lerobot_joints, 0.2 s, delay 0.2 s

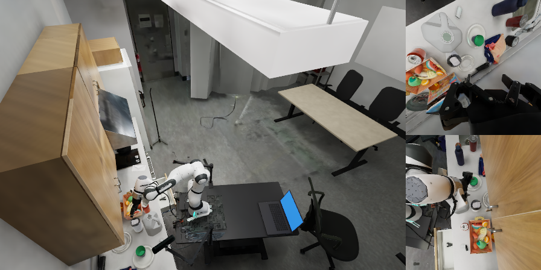R joints 2 -23 13 -131 32 132 10, 500 217 406, 31 42 -85, 10 88 47, 88. Camera -3 1060 2001, -6 -74 -67, -100 8 0
{"j1.pos": 2.3, "j2.pos": -22.5, "j3.pos": 13.5, "j4.pos": -131.4, "j5.pos": 31.8, "j6.pos": 132.2, "j7.pos": 9.6, "grip.pos": 100}

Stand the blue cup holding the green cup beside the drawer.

{"j1.pos": 4.1, "j2.pos": -16.8, "j3.pos": 17.5, "j4.pos": -133.5, "j5.pos": 35.7, "j6.pos": 135.0, "j7.pos": 17.5, "grip.pos": 100}
